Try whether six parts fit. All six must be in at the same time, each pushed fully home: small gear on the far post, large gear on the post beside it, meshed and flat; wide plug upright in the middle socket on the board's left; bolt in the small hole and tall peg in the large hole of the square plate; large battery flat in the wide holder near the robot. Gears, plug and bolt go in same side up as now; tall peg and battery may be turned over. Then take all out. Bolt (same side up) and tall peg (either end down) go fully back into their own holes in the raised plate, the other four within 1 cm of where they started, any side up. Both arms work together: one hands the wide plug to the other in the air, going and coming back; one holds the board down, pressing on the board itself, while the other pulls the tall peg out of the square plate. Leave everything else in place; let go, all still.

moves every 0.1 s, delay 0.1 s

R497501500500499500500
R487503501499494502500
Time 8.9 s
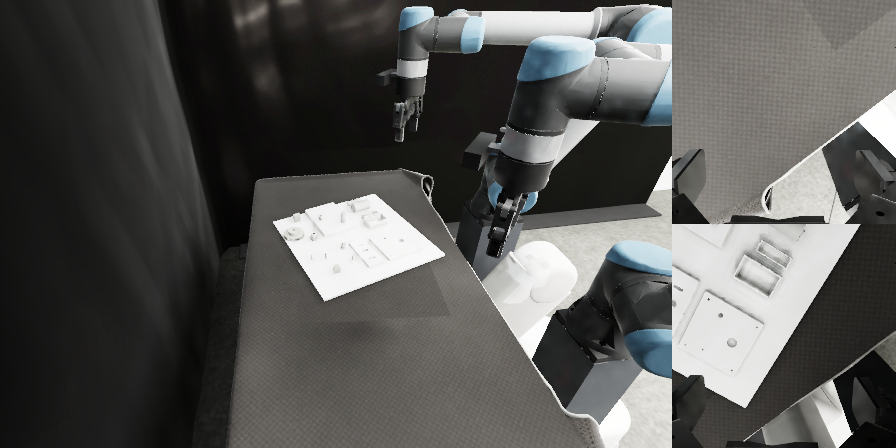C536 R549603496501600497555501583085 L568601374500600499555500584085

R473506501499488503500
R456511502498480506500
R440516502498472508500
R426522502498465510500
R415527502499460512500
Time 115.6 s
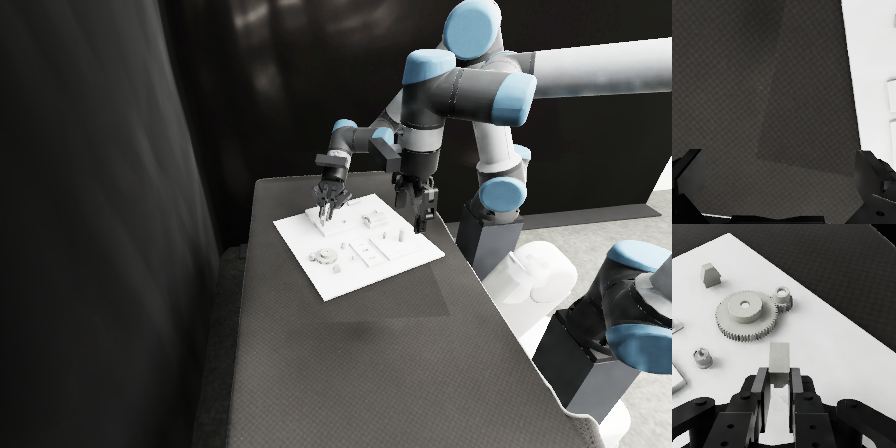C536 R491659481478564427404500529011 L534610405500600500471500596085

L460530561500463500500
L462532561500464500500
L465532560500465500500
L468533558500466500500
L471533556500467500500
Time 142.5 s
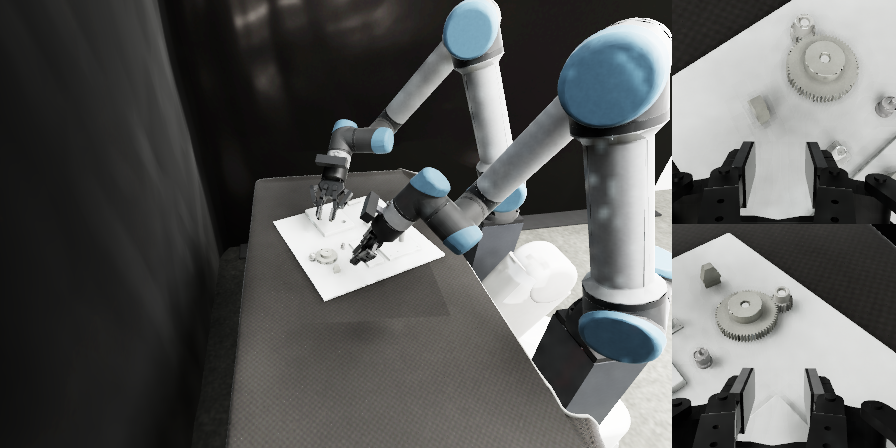C536 R491659481478564427404500529030 L512662438446583516524497597030

L498504489499503503500
L498504490499503502500
L498504491500503502500
L498504491500503502500
L498504492
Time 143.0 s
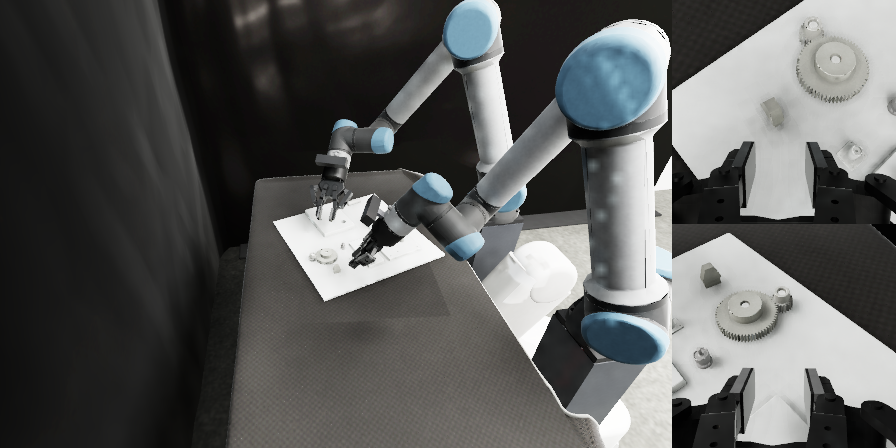C536 R491659481478564427404500529030 L511662436444581517528498596030

L499504492
L499504493499502501500
L499504494
L499504494
L499504494499502501500
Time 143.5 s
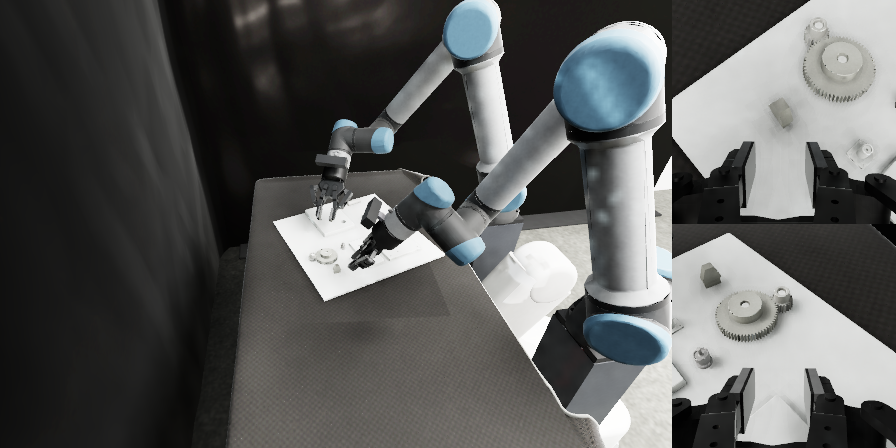C536 R491659481478564427404500529030 L511662434443580518529499596030

L499504494
L499503494
L499503494500502501500
L499503494
L499504495
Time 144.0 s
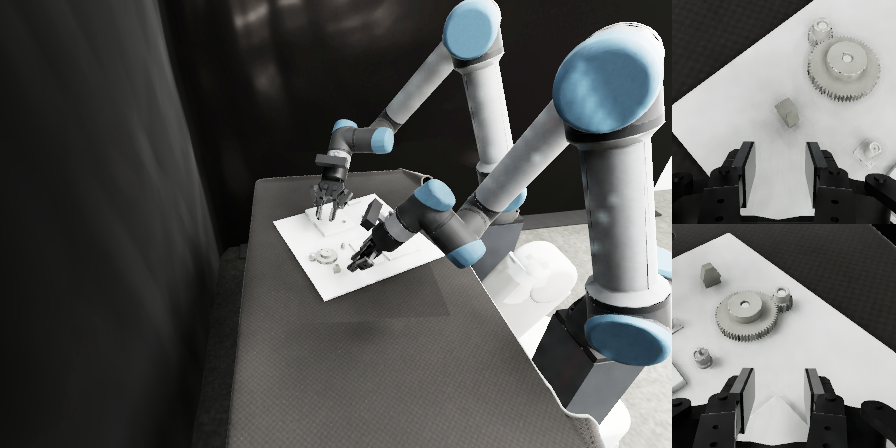C536 R491659481478564427404500529030 L510663433443580519531499595030

L499504495500501501500
L500504495
L500503496
L500503497
L500503497
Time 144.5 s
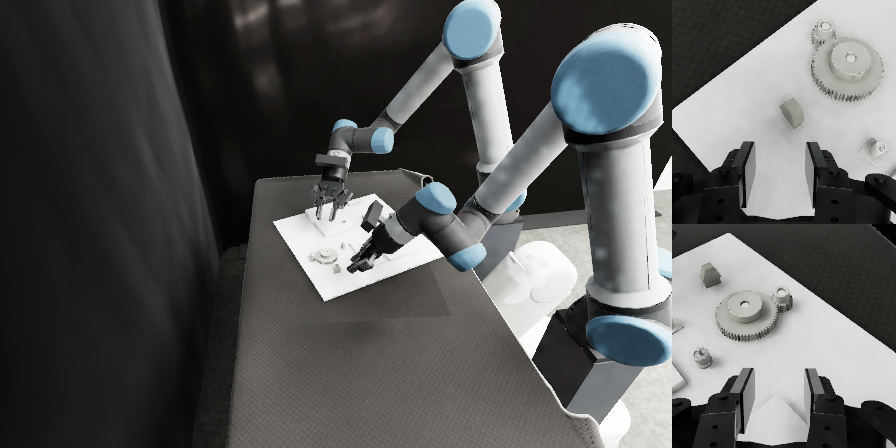C536 R491659481478564427404500529030 L510663432442579520532499595030

L500503498
L500503498
L500503498
L500502499
hold
hold
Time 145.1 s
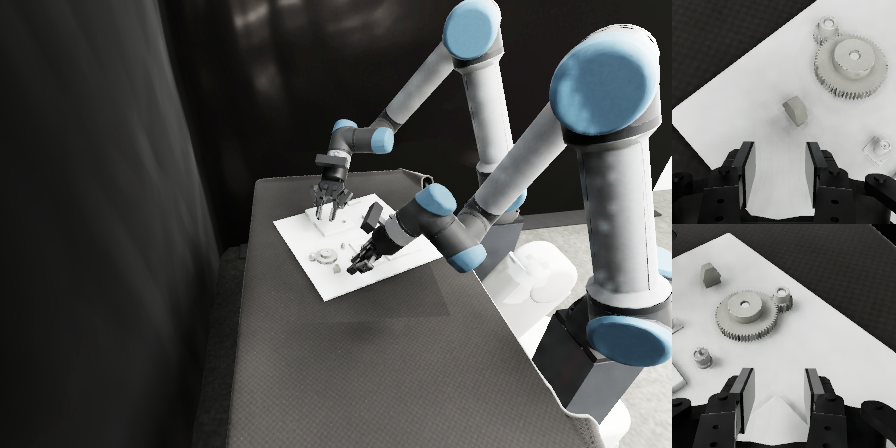C536 R491659481478564427404500529030 L510663431442579520532500595030

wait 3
R502500499501500499500
R506500495502501496500
R513501490504502492500
R522502484506503487500
R531502478509505483500
R541503474513507479500
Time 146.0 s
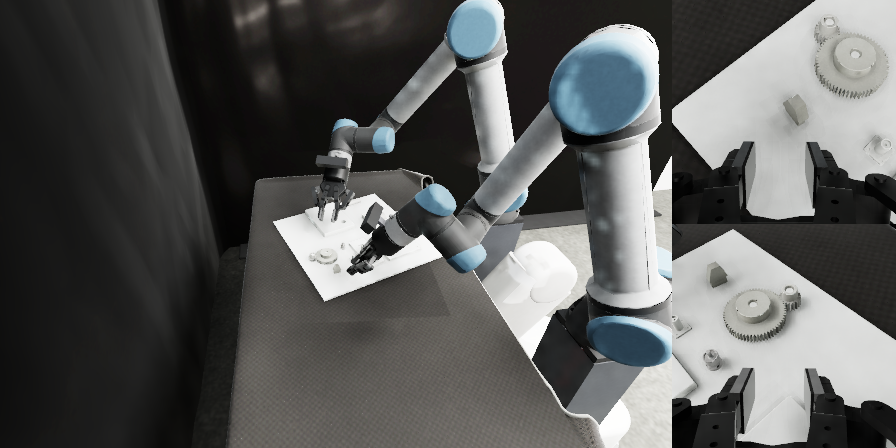C536 R494659479480567429405505531030 L510664431442579520532500595030

R549503471516510476500
R557502471519512474500
R562502473522515474500
R567501476524518475500
R569499481527520477500
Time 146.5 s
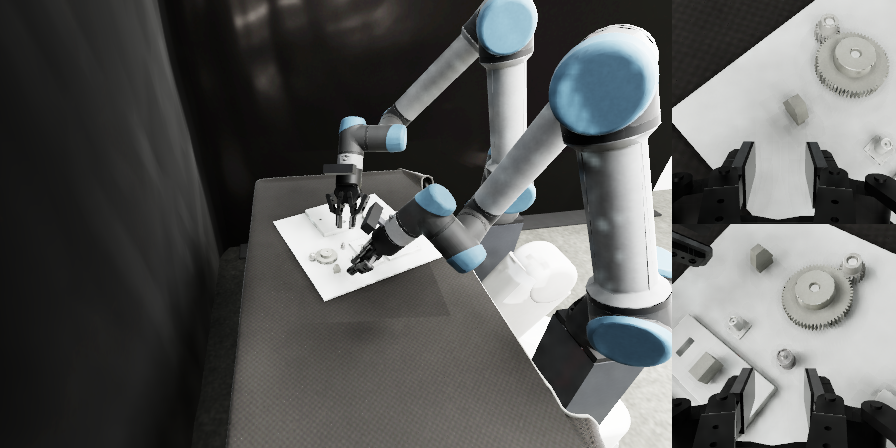C536 R508660470493581442412522542030 L510664431442579519532500595030

R570498486528522479500
R569496492529524482500
R566495497529525486500
R562493501529525490500
R558492505527525493500
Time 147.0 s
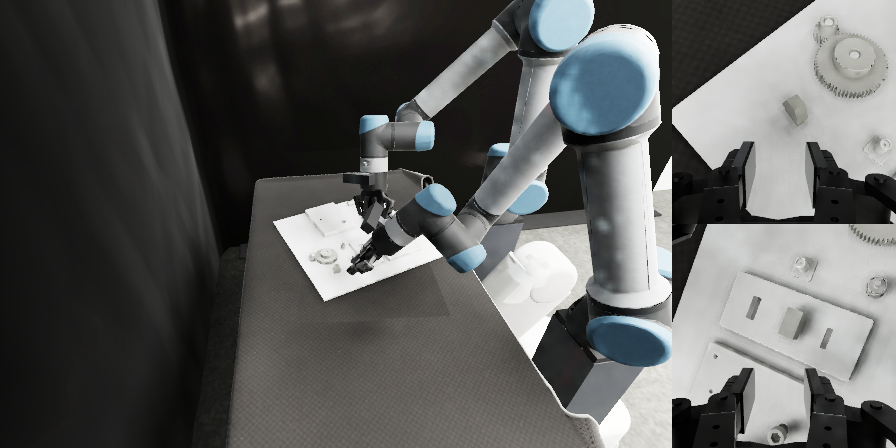C536 R528660466502595468430524567030 L510664431442579520532500595030

R552491507525523497500
R545491509523521499500
R538491509519518501500
R530493508516515502500
R522494507511511502500
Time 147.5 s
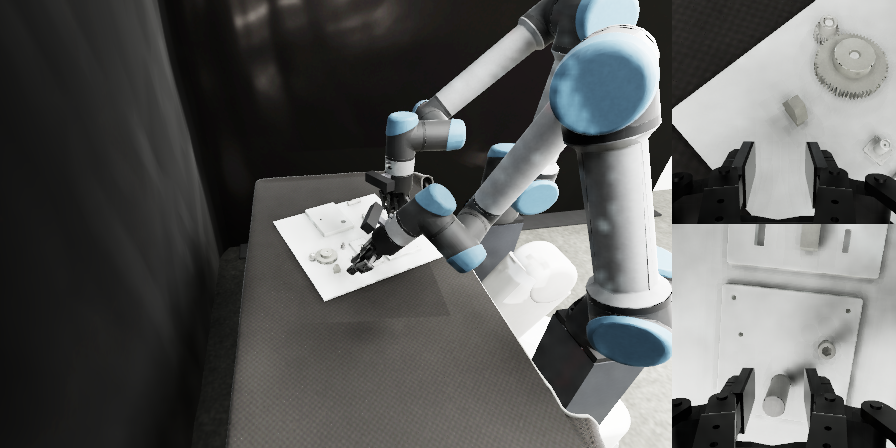C536 R543657468502600492449508586030 L510663431442579520532500595030

R514496504507507501500
R508498503504504501500
R505499501502502500500
R503500501
hold
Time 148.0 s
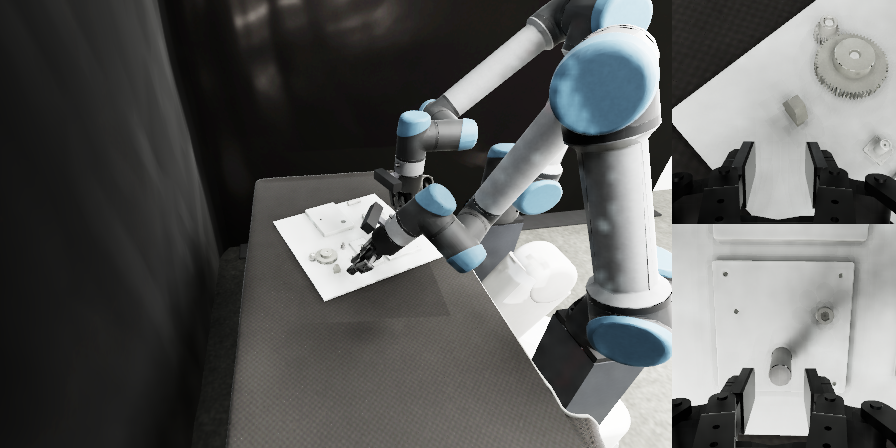C536 R547656469500600500455500590030 L510663431442579520532500595030

hold
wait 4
L500505500
L500509500
L500513500
L501517499
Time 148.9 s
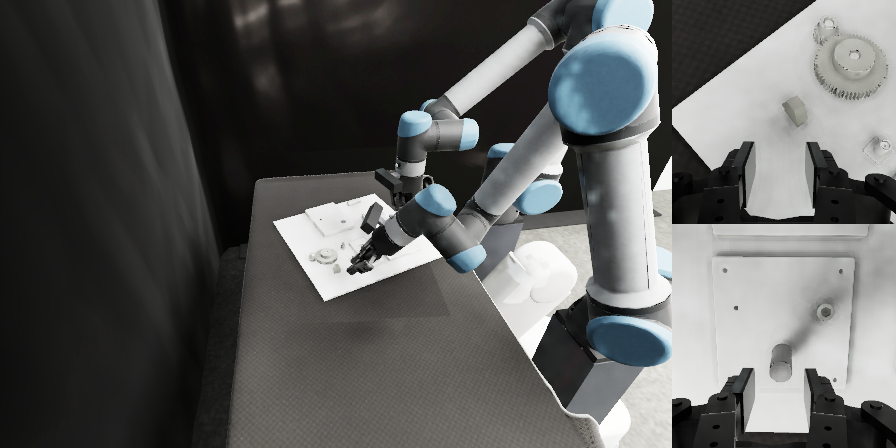C536 R548656469501600500456500590030 L510664431442579520532500595030

R499505500 L501519499
R499510500 L501519499
R499510500 L501516499
R500513500 L502513499
R500513500 L502510499
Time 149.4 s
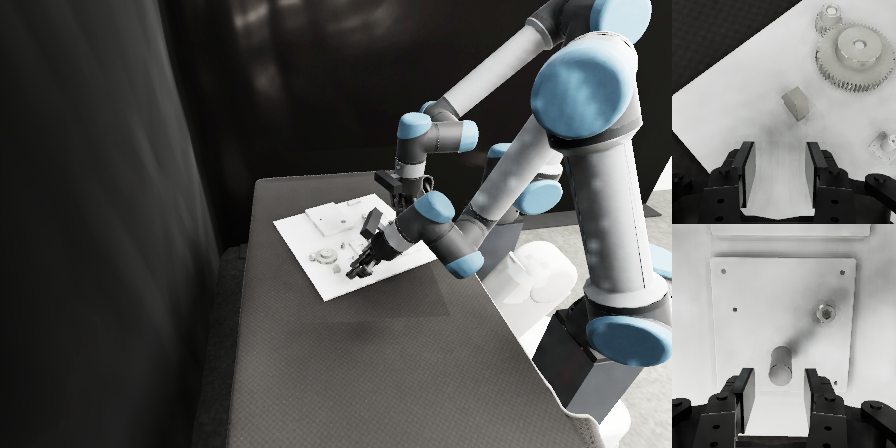C536 R548657469500600500456500590030 L510668431442579520532500595030

R500513500 L502508499
R500514500 L502507499
R500513500 L502507499
R500513500 L502506499
R500512500 L502506499
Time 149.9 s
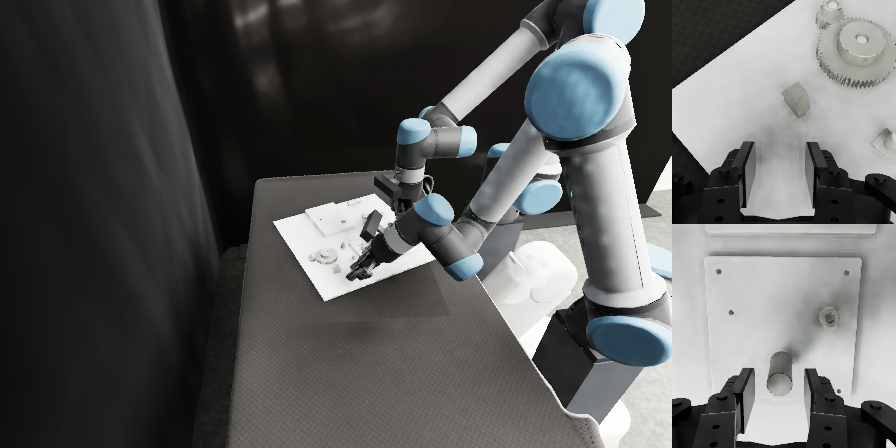C536 R548661469500600500456500590030 L510669432442579520532500595030

R500511500 L502506499
R500510500 L502505499
R500509500 L502505499
R500509500 L501504499
R500508500 L501502499
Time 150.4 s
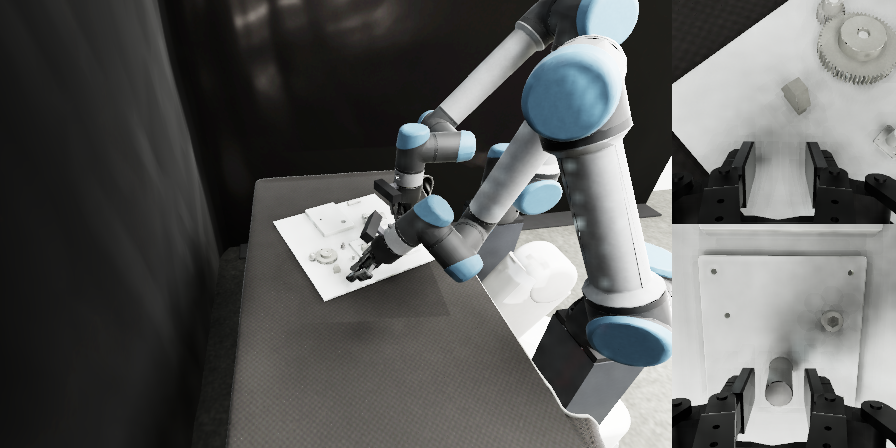C536 R548664469500600500456500590030 L510670431442579520532500595030

R500507500
R500506500
R501506500 L500500499
R501506500
R500505500
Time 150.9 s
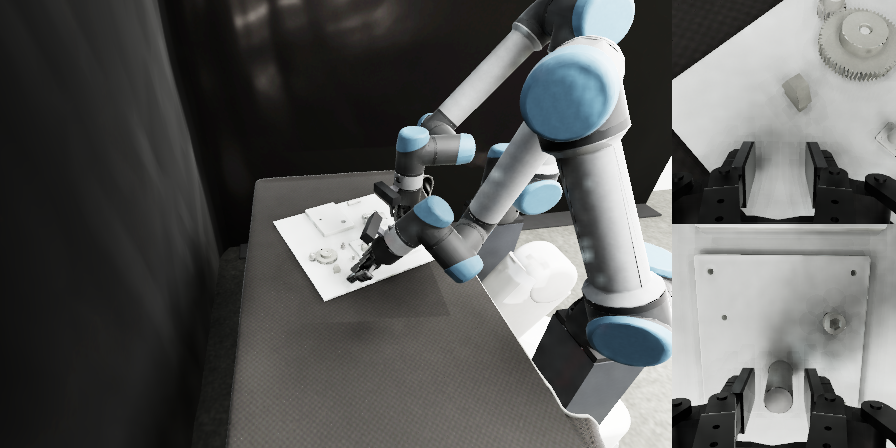C536 R548666469500600500456500590030 L510671431442579520532500595030

R500505500
R500505500 L500501500
R500505500
R500504500
R500503500
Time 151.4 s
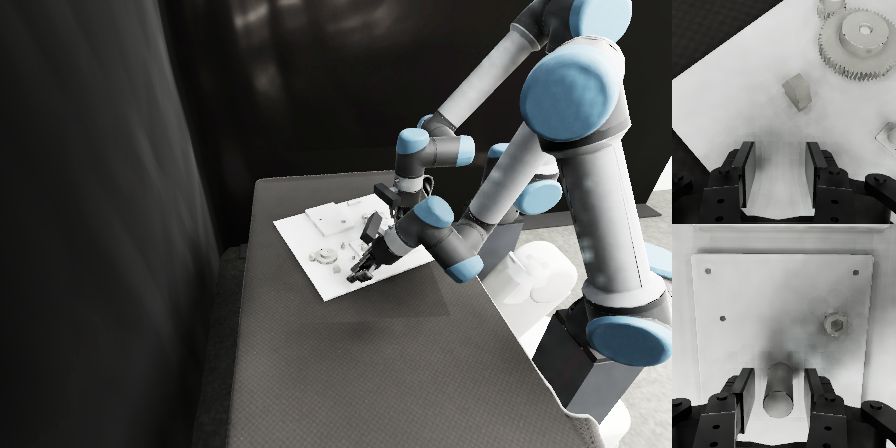C536 R548667469500600500456500590030 L510671431442579520532500595030

R500502500500501500470
R500501500500501500470 L500502500
R500502500500501500470
R500503500 L500502500
R500502500500500500484 L500502500
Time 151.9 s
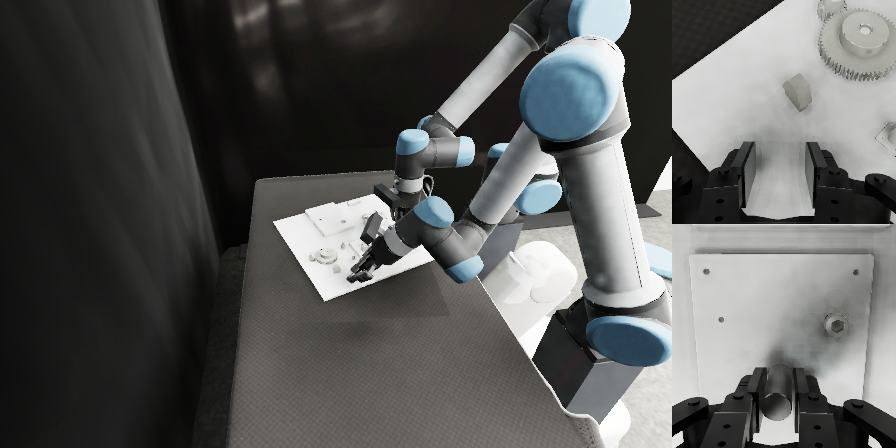C536 R548668469500600500456500590016 L510671431442579520532500595030

R503499502500500500485 L500503500
R502500501500500500485 L500503500
R502499501500500500485 L500503500
R502499501 L501503500
R502500501 L501503500
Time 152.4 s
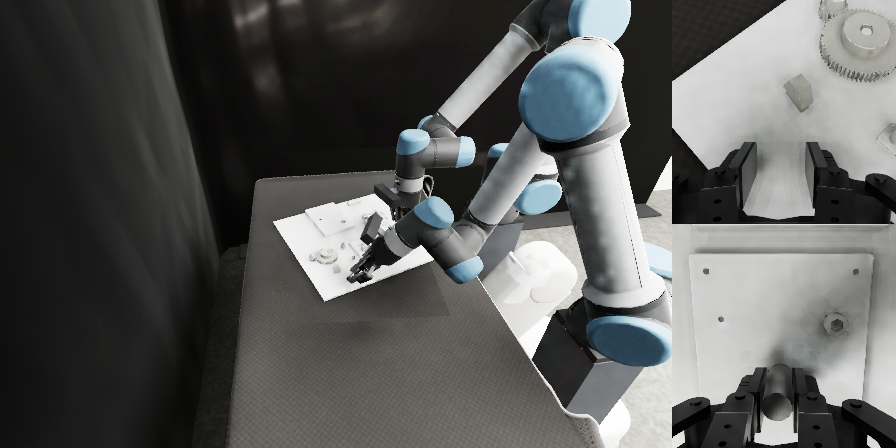C536 R548668469500600500456500590015 L510671431442579520532500595030

R502500501 L501503500
R502500501 L501503500
R502500501 L501503500
R502500501 L501503500
R502500501 L501503500
R502500501 L501503500
R502500501 L501503500
R502500501 L501503500
R502500501 L501503500
R502500501 L501503500
R502500501 L501503500
R502500501 L501503500
R502500501 L501503500
R502499501 L501503500
R502498501 L501503500
R501497501 L501503500
R501497501 L501503500
R501496501 L501503500
R501496501 L501503500
R500495501 L501503500
R500495501 L501503500
R500494501 L501503500
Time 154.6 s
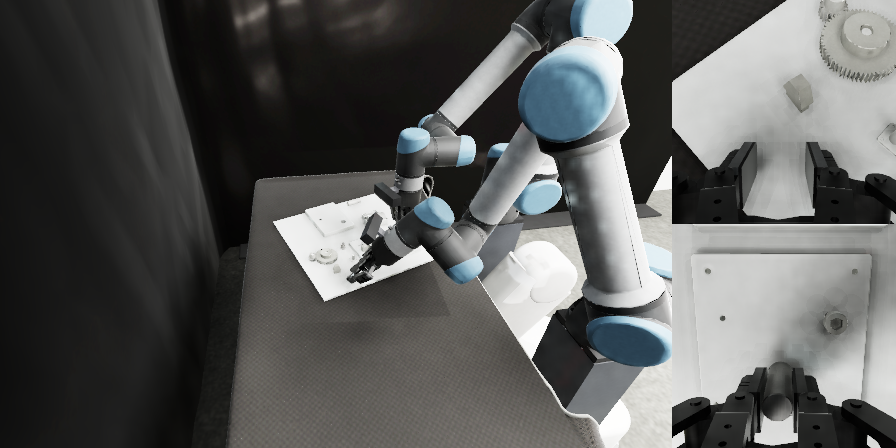C536 R548667469500600500456500590015 L510671431442579520532500595030

R501493501 L501503500
R501493501 L501503500
R501492501 L501503500
R500488501 L501503500
R499483501 L501503500
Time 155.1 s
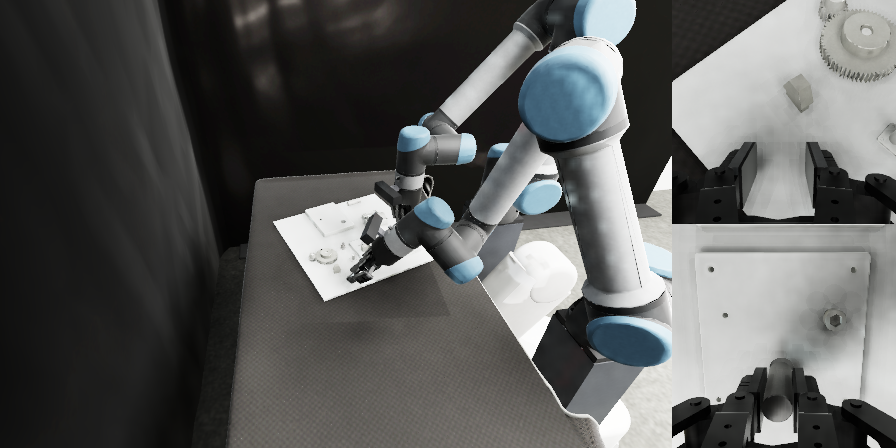C536 R548665469500600500456500590015 L510671431442579520532500595030

R499482501 L501503500
R498479501 L501503500
R498478501 L501503500
R498480501 L501503500
R498484501 L501500500
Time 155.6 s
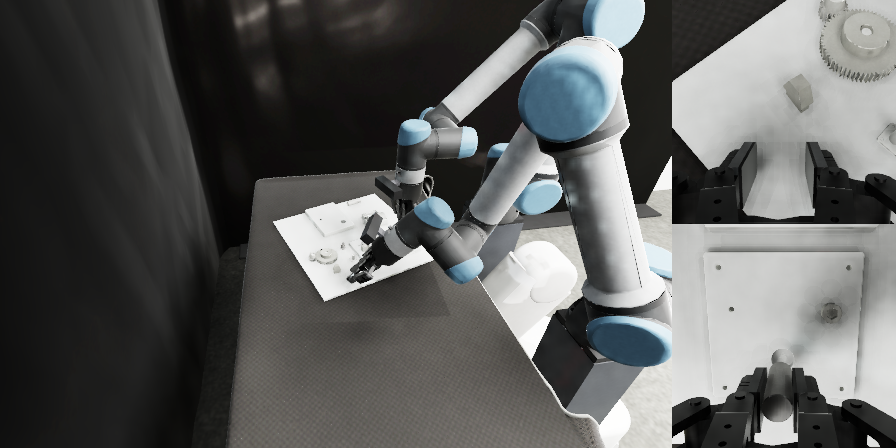C536 R549661469501600500456500590015 L510671431442579520532500595030

R498488501 L501497500
R498492501 L501493500
R498494501 L501490501
R498496501 L500486501
R498496501 L499485501
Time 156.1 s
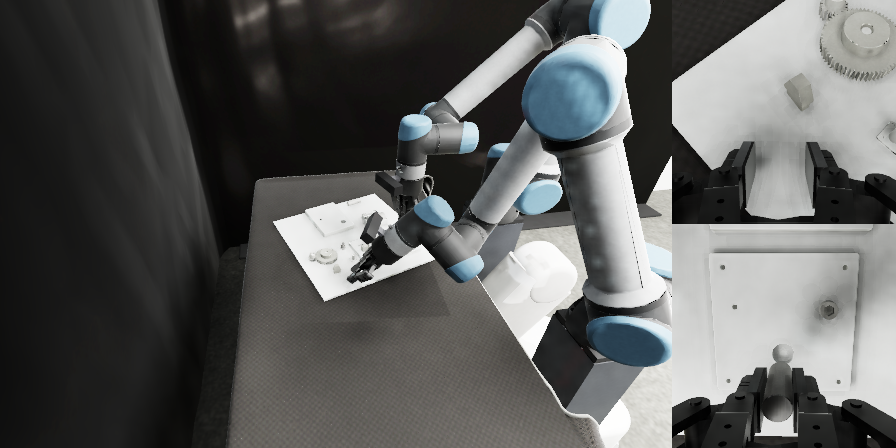C536 R549658469501600500456500590015 L510670431442579519532500595030

R498497501 L499484501
R498498500 L499485502
L499486502
L499487502
L499487502
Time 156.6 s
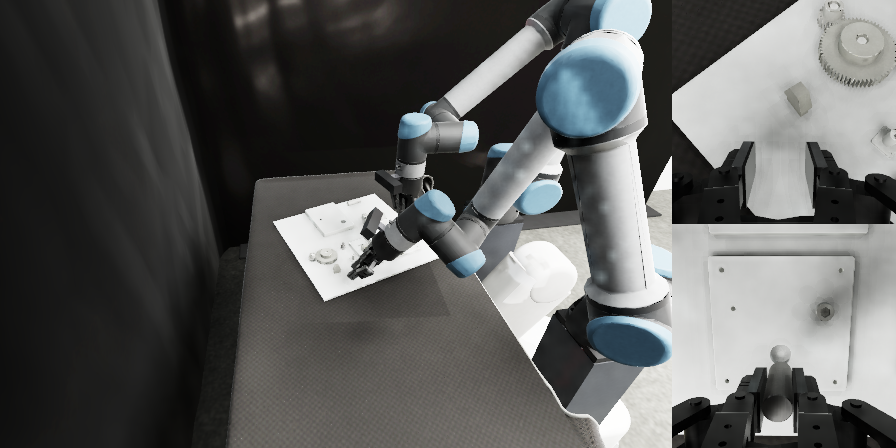C536 R548657469500600500456500590015 L510667431443580519532500595030

L498487502
L498488502
L498489502
L498489502
L498489502
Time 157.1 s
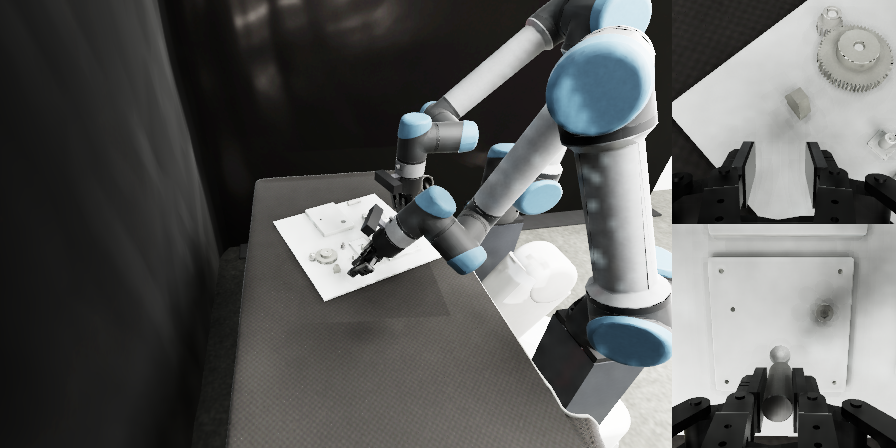C536 R548657469500600500456500590015 L511665431443580519532500595030

L498490502
L498490502
L498490502
L498491503
L498491503
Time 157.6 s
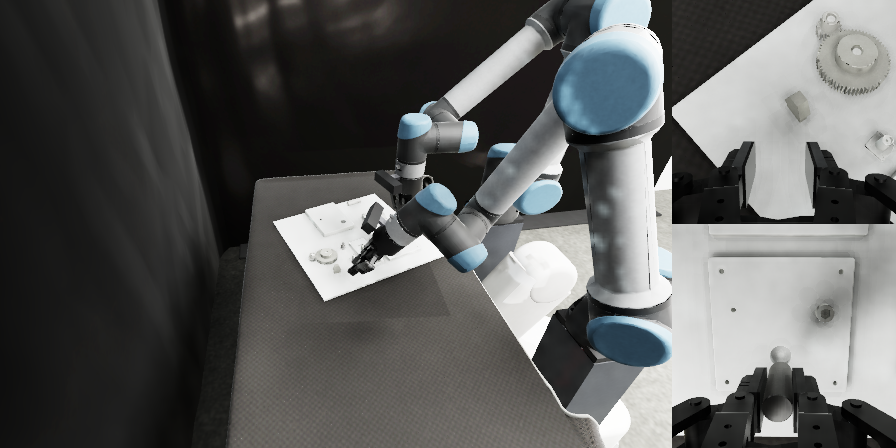C536 R548657469500600500456500590015 L511663431443580519532500595030

L497491503
L497491503
L497490503
L497490503
L498490502
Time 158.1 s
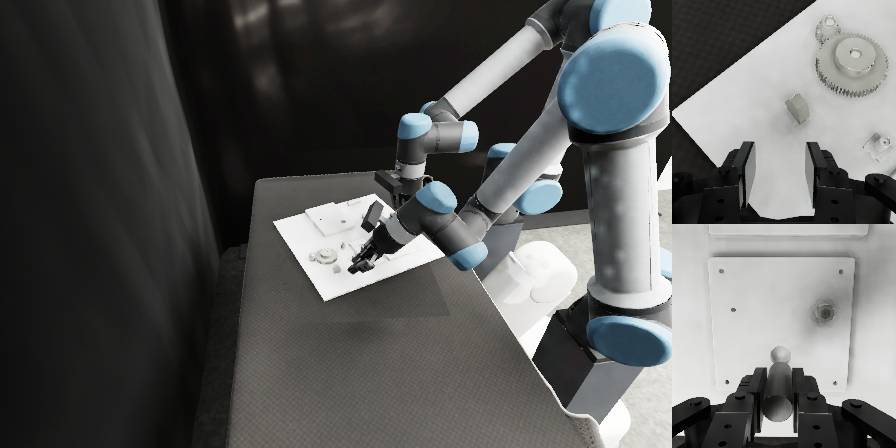C536 R548658469500600500456500590015 L511662431443580519532500595030

L498491502
L498492502
L498493502
L498494502
L498495502
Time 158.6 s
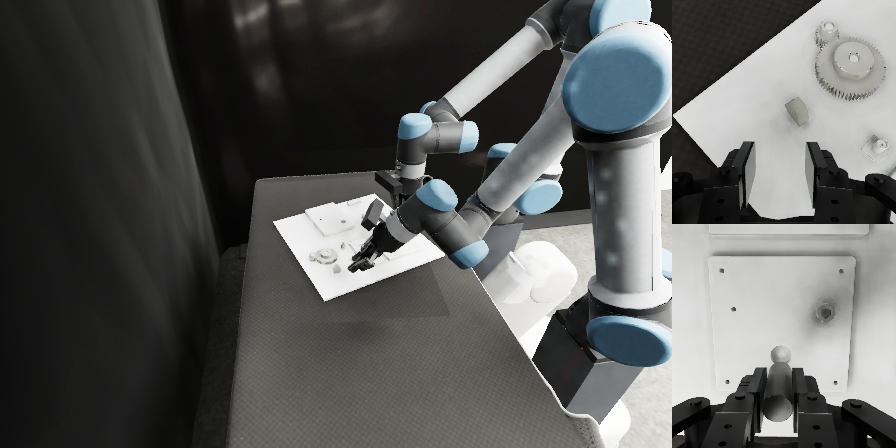C536 R548658469500600500456500590015 L511661431443580519532500595030

L498496502
L498498502
hold
hold
hold
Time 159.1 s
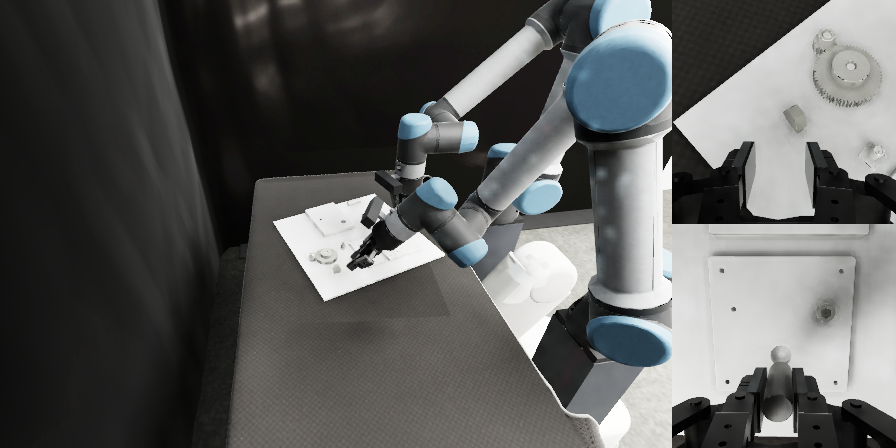C536 R548658469500600500456500590015 L510660431442579520532500595030

hold
L501502500
L501502500
L501502500
L501502500
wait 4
R487499505
R454498517
R412499537
R377503559
R394504553
R391509563
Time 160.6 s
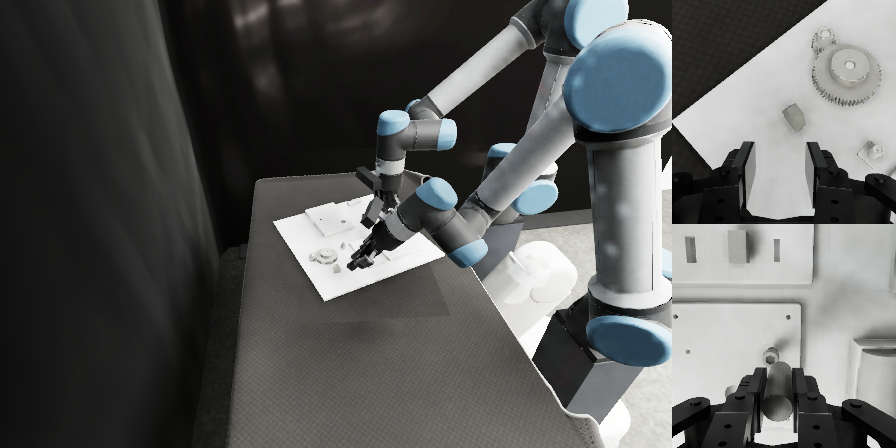C536 R532657476500600500456500590015 L510660431442579520532500595030

R412511557
R436510543
R458507529
R477504517
R488502509
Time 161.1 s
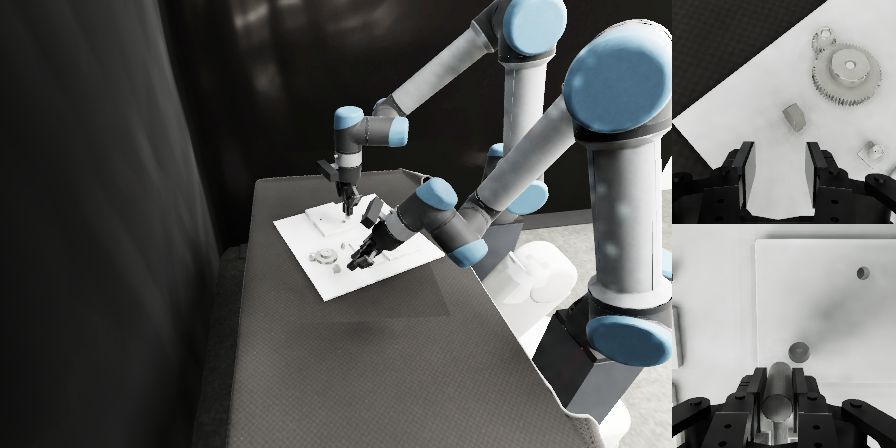C536 R507660491501600500456500590015 L510660431442579520532500595030

R493501504
R496501502
R497500501
hold
hold
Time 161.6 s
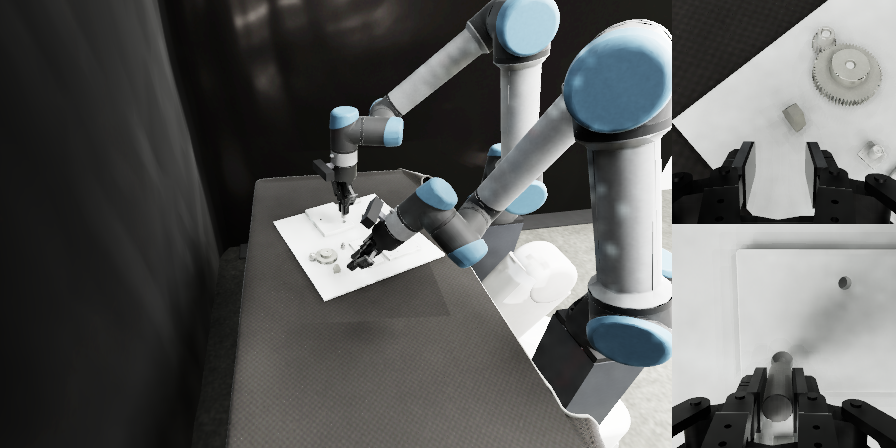C536 R506660493500600500456500590015 L510660431442579520532500595030

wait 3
R501502500
R501503500
R501504500
R501505499
R502506499
R502506499
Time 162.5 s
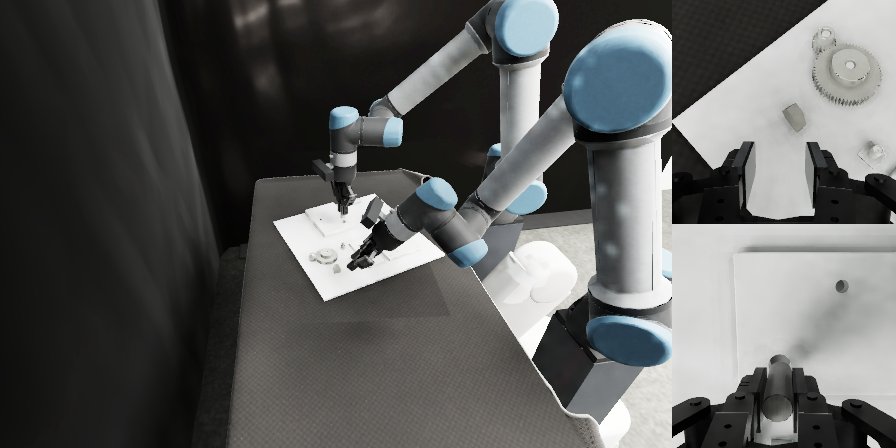C536 R505661493500600500456500590015 L510660431442579520532500595030

R502506499500500500490
R502506499
R502505499
R502505499
R502505499
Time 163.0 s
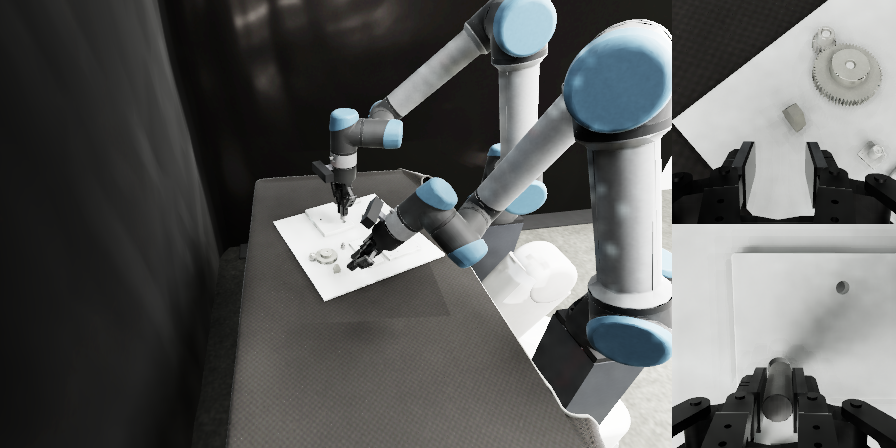C536 R505662493499600500456500590015 L510660431442579520532500595030

R502505499
R503506499
R503506499
R503505499
R503504499
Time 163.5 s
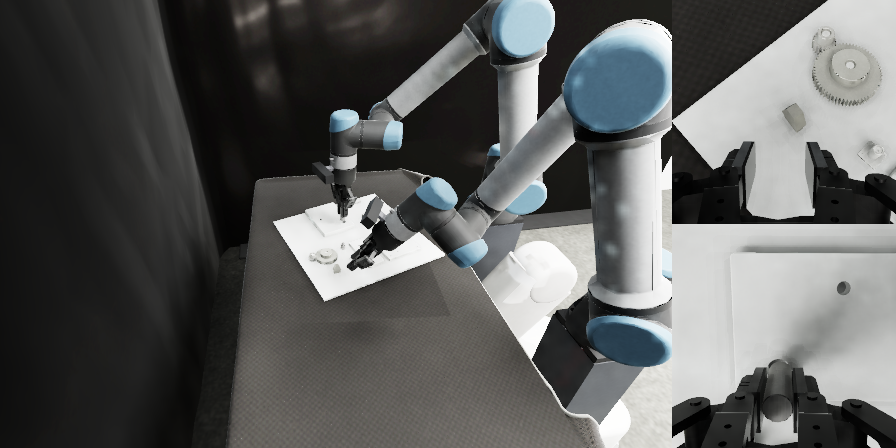C536 R505663493499600500456499590015 L510660431442579520532500595030

R502504499
R502503499
R502503499
R502502499
hold
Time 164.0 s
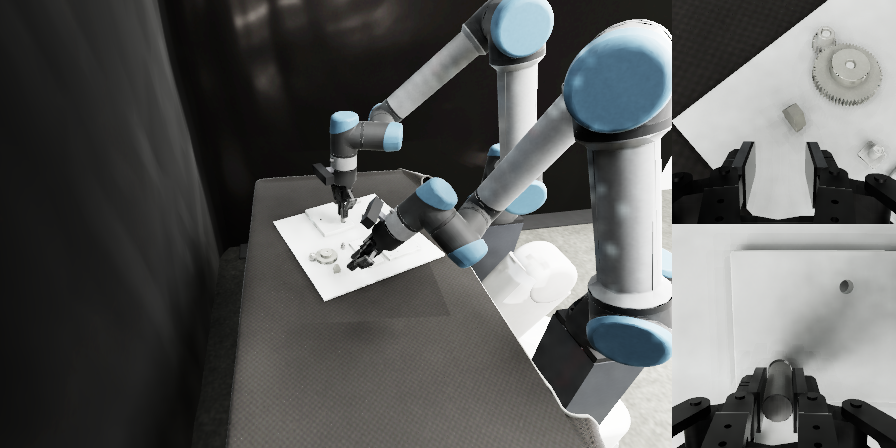C536 R505664493500600500456500590015 L510660431442579520532500595030

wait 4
R499499501
hold
hold
R499500501
hold
R499501501
R499502501
R499502501
R499503500
R500503500
R500503500
R500503500
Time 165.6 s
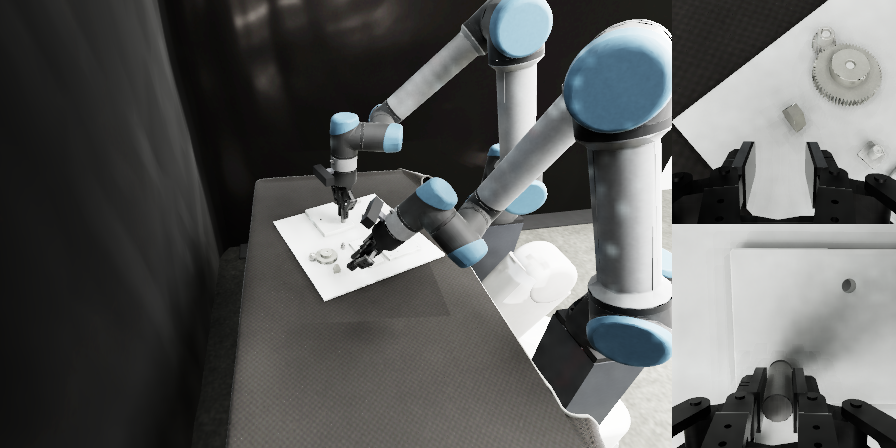C536 R506664493500600500456500590015 L510660431442579520532500595030

R501503500
R501503500
R501502500
R501502500
hold
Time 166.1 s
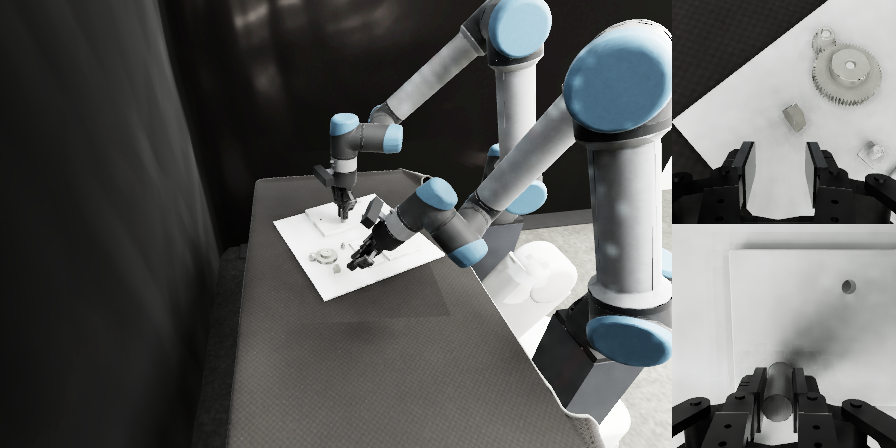C536 R505665493500600500456500590015 L510660431442579520532500595030

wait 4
R500501500
R500502500
R500504500
R500505500
R500505500
R500506500
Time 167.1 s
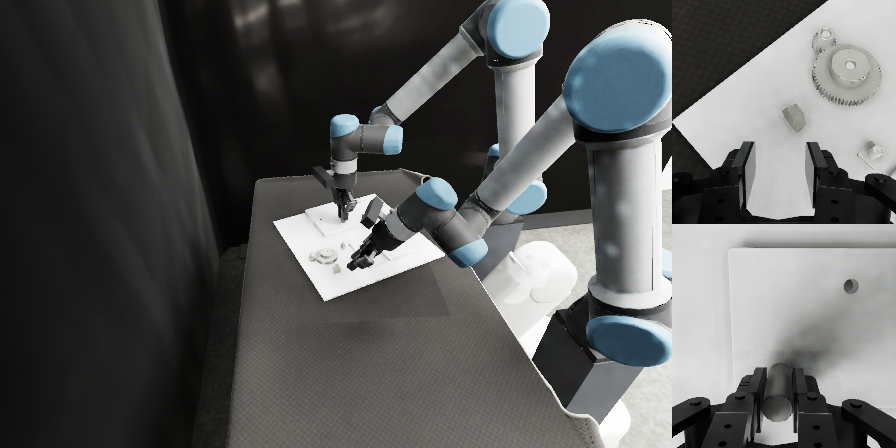C536 R506666493500600500456500590015 L510660431442579520532500595030

R500505500
R500505500
R500504500
R500504500
R500503500
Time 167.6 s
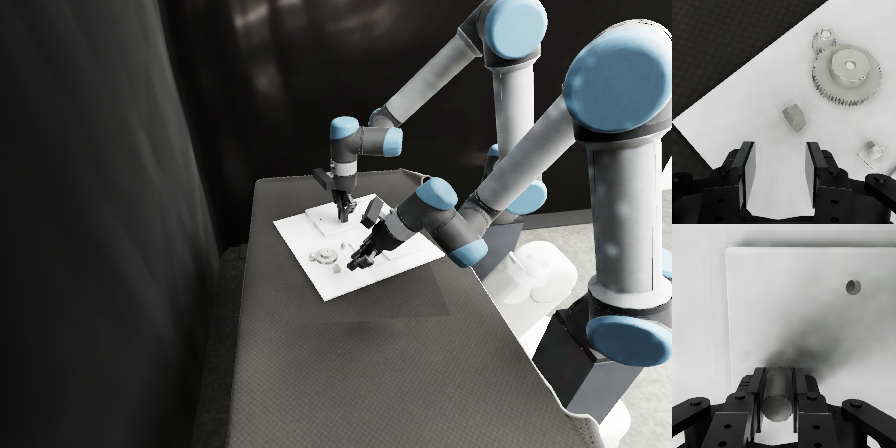C536 R505667493500600500456500590015 L510660431442579520532500595030

R500502500
R500502500500500500519
R501502500500500500519
R501502500500500500519
R501502500500500500519
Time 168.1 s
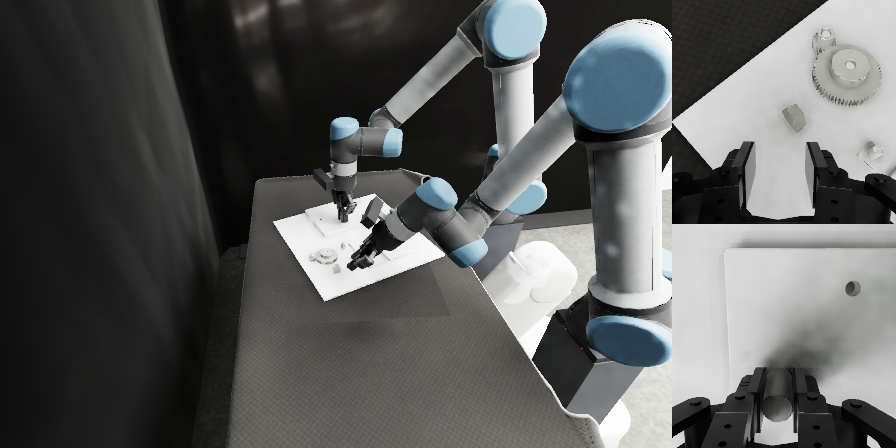C536 R505668493499600500456500590019 L510660431442579520532500595030

R501501500500500500511
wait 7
R499493500
R499488500
R499482500
R499477500
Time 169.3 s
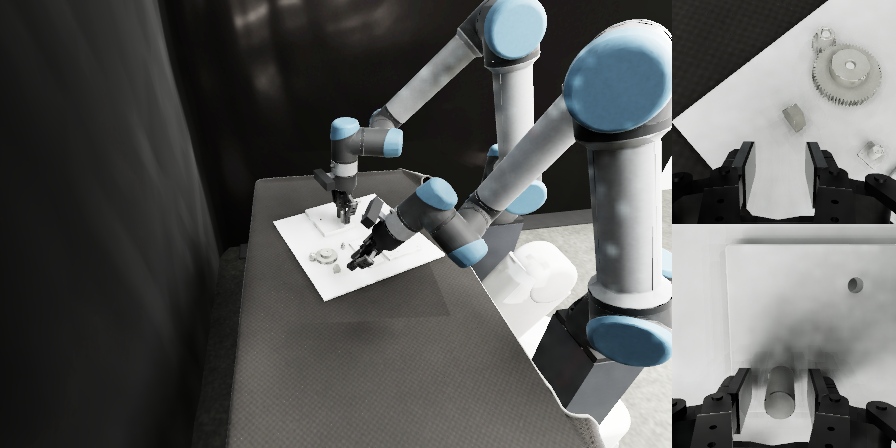C536 R506667493500600500456500590034 L510660431442579520532500595030

R499474500
R499473500
R498476499495494505500
R498480499490489509500
R497483499486484512500
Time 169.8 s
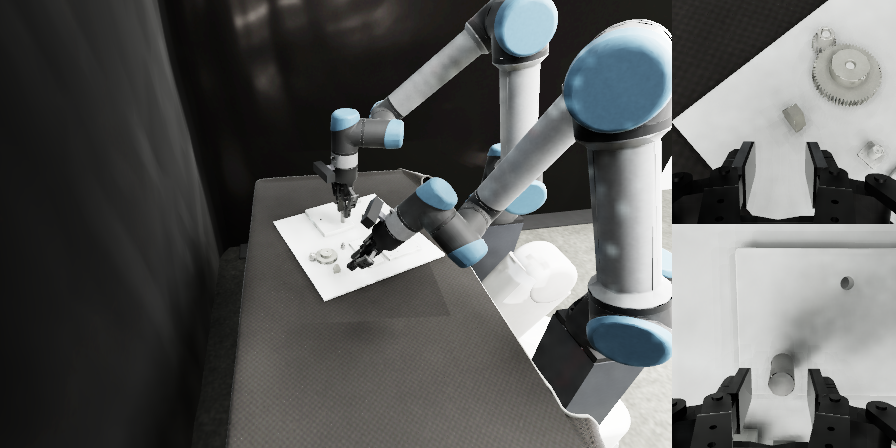C536 R506661493499600499455500589034 L510660431442579520532500595030

R498485498483481515500
R498486498481479516500
R498487498481478517500
R498487498480478517500
R499487498480478517500
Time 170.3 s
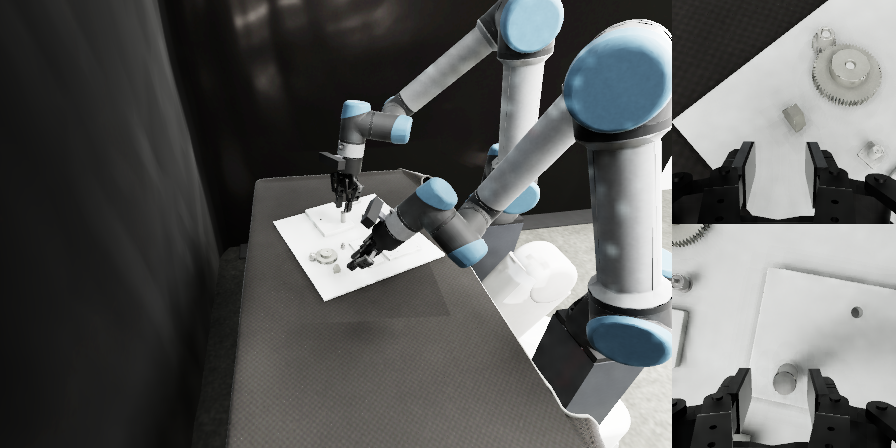C536 R505657492487597480438507578034 L510660431442579520532500595030

R499490498485483513500
R499492499490488509500
R499495499494493506500
R499496500497497503500
R500498500
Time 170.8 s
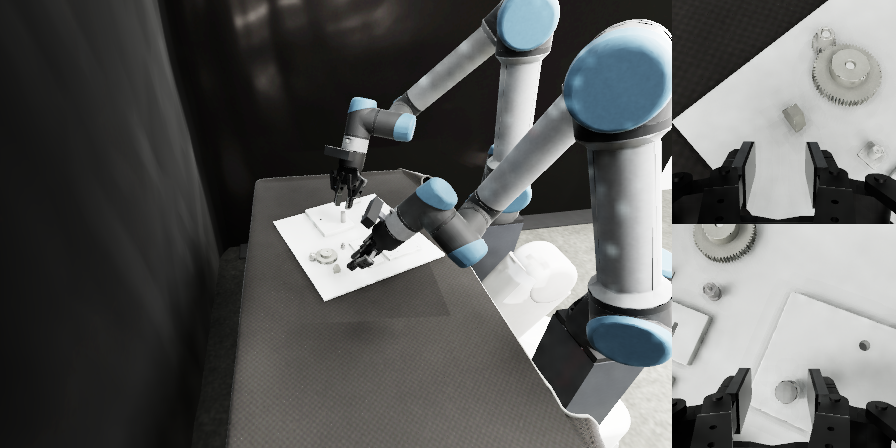C536 R505655492480591464425509566034 L510660431442579520532500595030

R500498500
hold
hold
hold
hold
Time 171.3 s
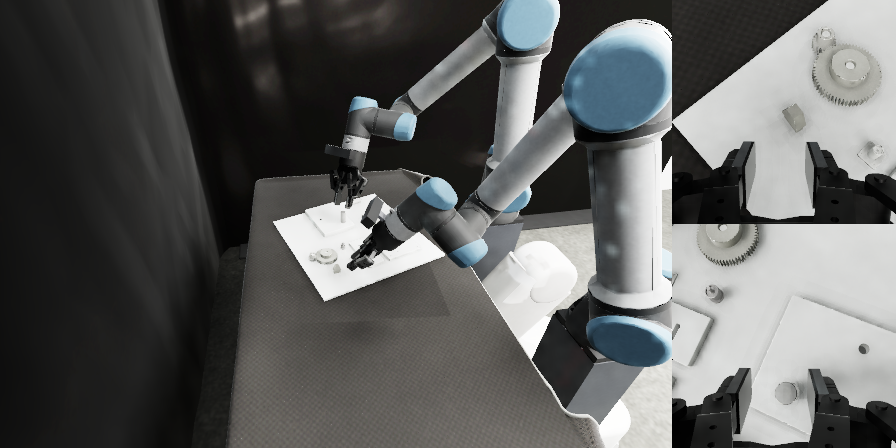C536 R505654492479590463425509565034 L510660431442579520532500595030

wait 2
R499502498499498500500
R494504492495493502500
R487508485490486505500
R479510478484479510500
R472512474478474514500
R467511473475472519500
R466509475475474521500
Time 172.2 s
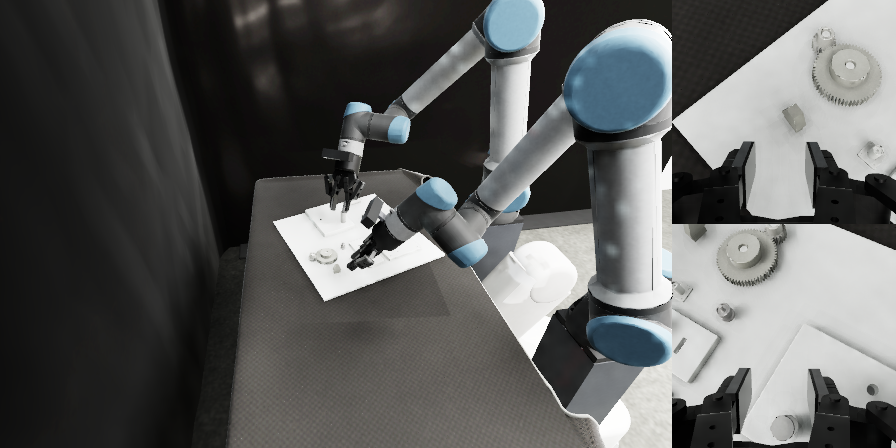C536 R501656487480584450415511552034 L510660431442579520532500595030

R467507480477478521500
R473505486482484518500
R481503492487490513500
R488502496492494508500
R493501499496497504500
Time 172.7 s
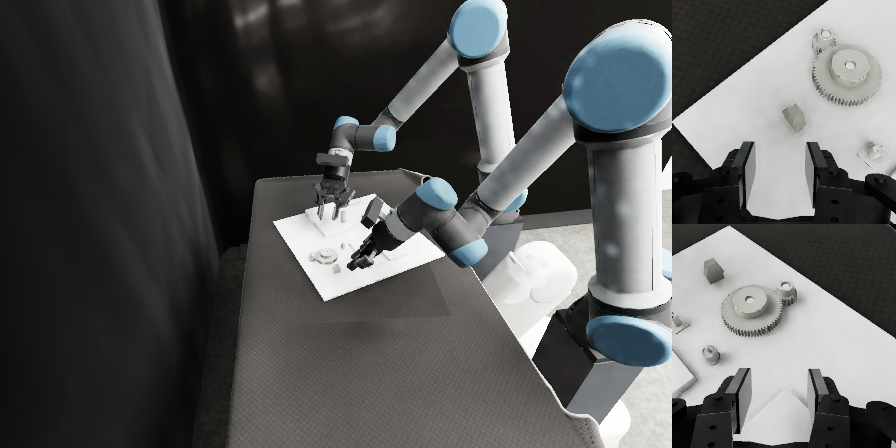C536 R493658481478567429405502531034 L510660431442579520532500595030

R496501500498498502500
R497501501
R498501501
R498501501
hold
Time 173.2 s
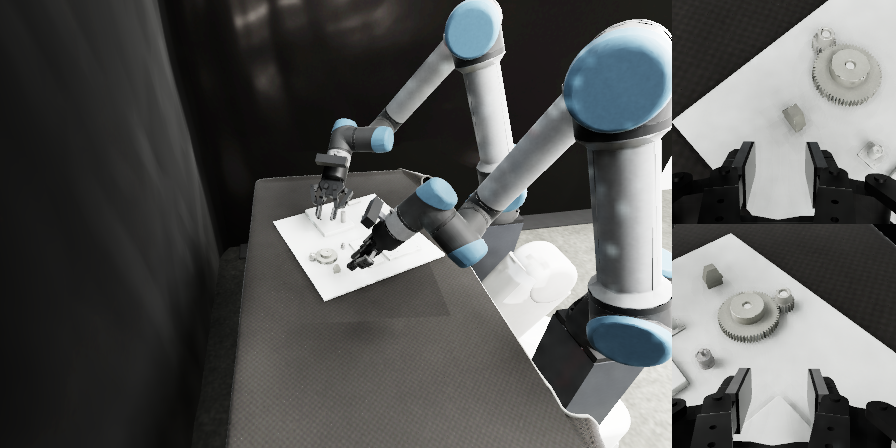C536 R492658481478564427404500529034 L510660431442579520532500595030

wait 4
L500501501
L499502505501499497500
L498505510502496494500
L497508517503493489500
L496511524505489485500
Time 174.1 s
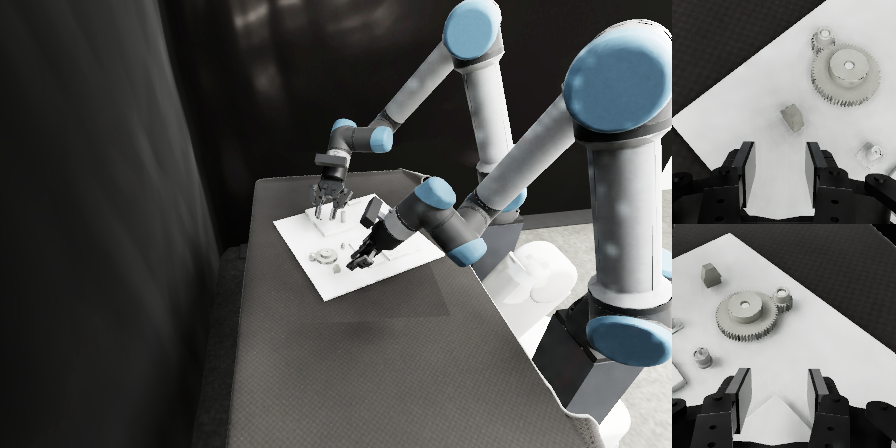C536 R491659481478564427404500529034 L510660432444580519531499595030

L496512530505485481500
L498512535506481477500
L500510537505478475500
L504508538504476473500
L507504538503473472500
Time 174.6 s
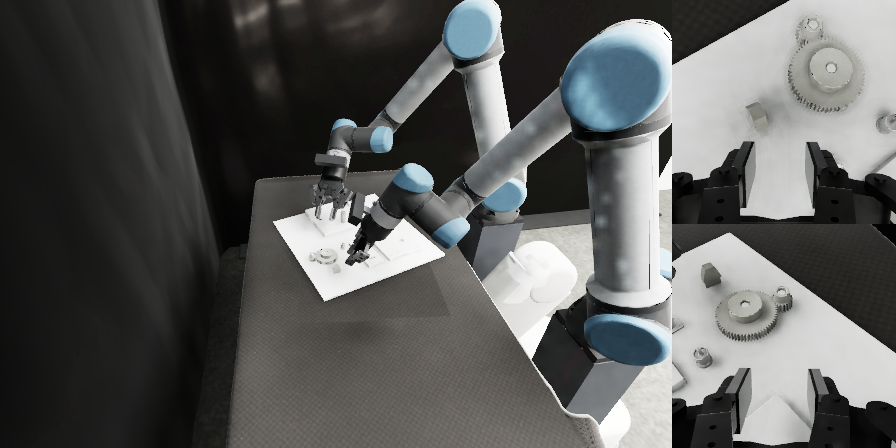C536 R491659481478564427404500529034 L509663441458589516514489598030

L511500536501472472500
L514496533499471472500
L517492530498471474500
L518489526496472476500
L519487523495474478500
